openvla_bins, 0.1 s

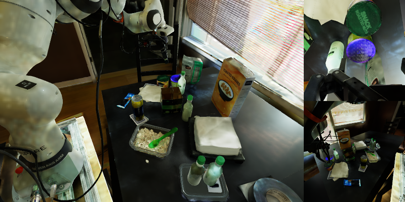R 96 -267 967, 28 74 62, 4 -65 76, 87. Camera 629, -1 -76 -65

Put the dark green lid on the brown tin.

127 128 128 128 128 128 255
